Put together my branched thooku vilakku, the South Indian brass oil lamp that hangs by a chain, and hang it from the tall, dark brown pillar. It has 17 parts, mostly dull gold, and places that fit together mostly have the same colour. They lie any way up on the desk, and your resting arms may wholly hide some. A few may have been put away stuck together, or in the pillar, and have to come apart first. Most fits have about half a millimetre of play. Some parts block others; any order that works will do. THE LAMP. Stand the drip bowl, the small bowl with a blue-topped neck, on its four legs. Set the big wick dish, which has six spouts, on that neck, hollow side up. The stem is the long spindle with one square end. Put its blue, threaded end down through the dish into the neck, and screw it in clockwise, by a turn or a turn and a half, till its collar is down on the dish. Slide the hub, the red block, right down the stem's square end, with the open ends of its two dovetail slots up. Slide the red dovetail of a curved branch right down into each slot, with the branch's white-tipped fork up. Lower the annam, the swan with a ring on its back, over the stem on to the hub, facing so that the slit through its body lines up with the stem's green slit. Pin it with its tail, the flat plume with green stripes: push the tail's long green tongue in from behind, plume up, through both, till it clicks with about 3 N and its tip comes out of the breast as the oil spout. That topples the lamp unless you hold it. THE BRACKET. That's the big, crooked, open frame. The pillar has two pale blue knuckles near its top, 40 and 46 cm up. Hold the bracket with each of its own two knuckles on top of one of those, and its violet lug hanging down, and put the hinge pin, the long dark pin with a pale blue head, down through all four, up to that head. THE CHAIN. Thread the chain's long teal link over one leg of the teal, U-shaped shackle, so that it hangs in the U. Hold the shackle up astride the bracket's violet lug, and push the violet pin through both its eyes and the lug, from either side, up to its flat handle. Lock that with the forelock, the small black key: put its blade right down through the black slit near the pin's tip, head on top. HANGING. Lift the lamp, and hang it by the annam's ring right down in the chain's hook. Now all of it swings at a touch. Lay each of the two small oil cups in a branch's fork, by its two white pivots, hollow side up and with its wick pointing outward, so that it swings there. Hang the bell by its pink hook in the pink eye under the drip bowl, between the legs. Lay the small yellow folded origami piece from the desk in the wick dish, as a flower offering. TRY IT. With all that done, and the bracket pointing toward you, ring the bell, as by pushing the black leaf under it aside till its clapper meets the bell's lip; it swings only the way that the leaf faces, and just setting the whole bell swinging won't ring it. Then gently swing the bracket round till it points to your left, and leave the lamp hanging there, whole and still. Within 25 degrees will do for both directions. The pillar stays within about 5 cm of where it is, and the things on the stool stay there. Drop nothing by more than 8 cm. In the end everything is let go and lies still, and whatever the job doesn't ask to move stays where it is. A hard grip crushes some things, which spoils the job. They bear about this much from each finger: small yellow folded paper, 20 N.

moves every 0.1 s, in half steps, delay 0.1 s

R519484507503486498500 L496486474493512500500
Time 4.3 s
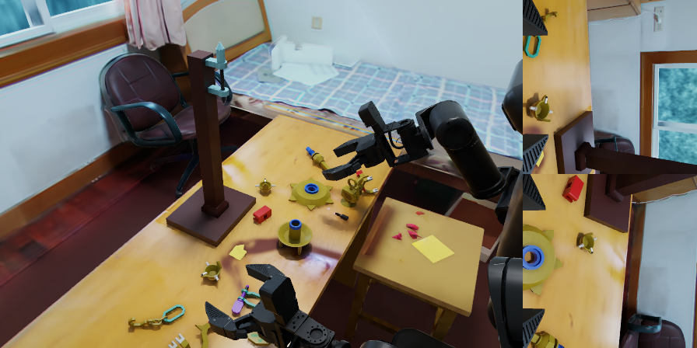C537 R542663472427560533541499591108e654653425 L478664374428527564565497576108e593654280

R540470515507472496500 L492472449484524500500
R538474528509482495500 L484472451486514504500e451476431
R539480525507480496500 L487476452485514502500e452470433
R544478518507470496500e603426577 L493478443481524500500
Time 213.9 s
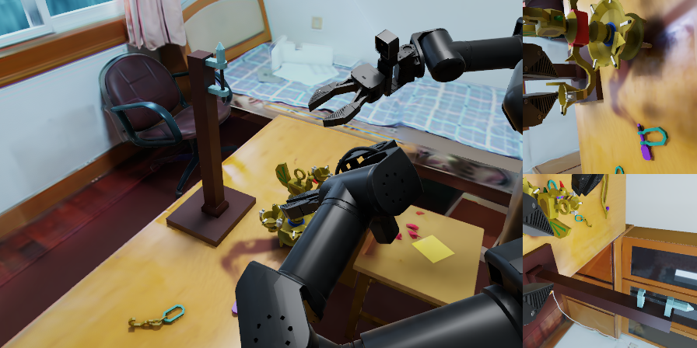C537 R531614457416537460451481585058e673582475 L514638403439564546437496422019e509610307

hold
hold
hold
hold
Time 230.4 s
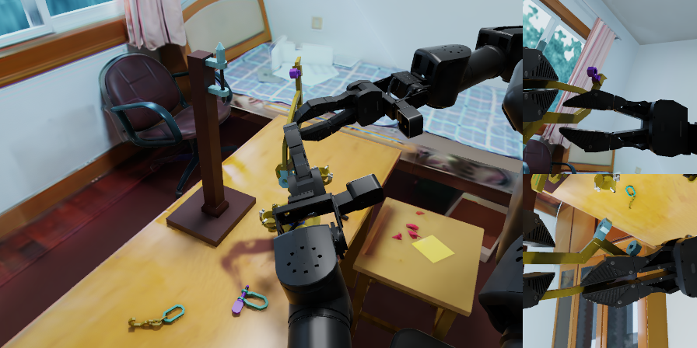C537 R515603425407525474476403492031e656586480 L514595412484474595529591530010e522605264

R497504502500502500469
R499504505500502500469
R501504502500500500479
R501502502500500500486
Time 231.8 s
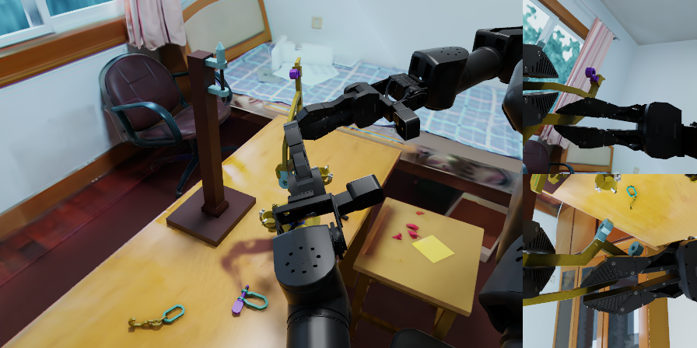C537 R515604425407525475476403492015e655586480 L514595412485474595529591530020e522605263

hold
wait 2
L502506480
L504510465
L503512475
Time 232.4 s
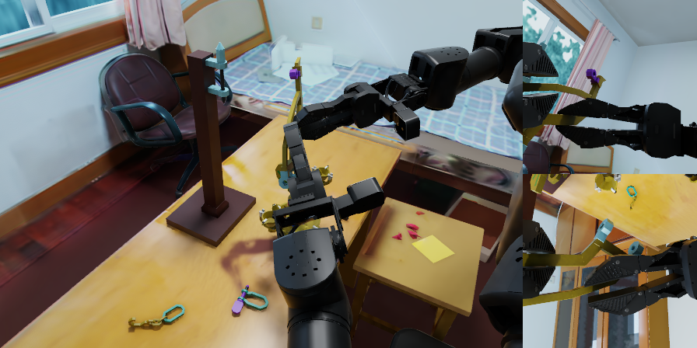C537 R515604425407525475476403492015e655586480 L514595408485473595528591530021e524603261

L505510478
L505508474
L505510474
L505508481
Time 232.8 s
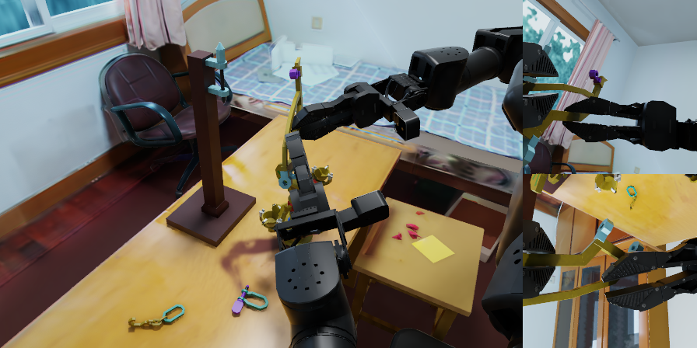C537 R515604425407525475476403492015e655586480 L515597404485473595528591530021e526599257

L504508484
L503506486
L503506486
L503506486
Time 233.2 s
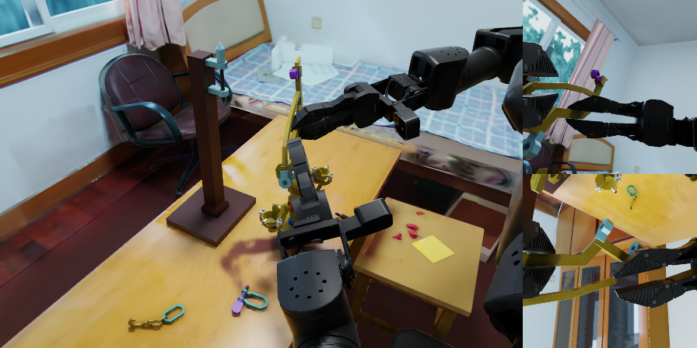C537 R515604425406525475476403492015e655586480 L516597401485473595529591530021e527596255

L503506486
L502504492
hold
hold
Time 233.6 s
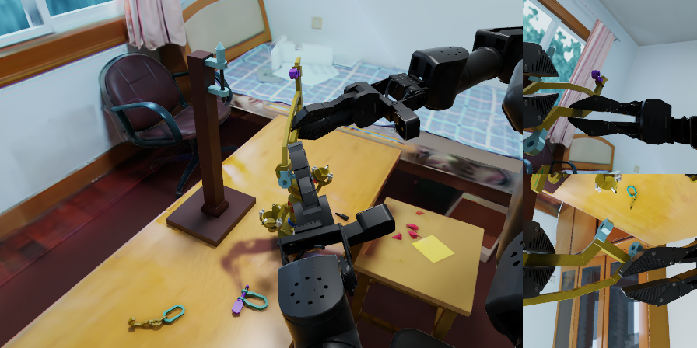C537 R515604425406525475476403492015e655586480 L516598399485474595529591530021e529593252

hold
R498488501513494506490 L498488489492500484510
R496476500526486512490 L496472479484502470510
R492474502530484515490 L499456475484502470518
R493476507532484513490 L497456476485502472514
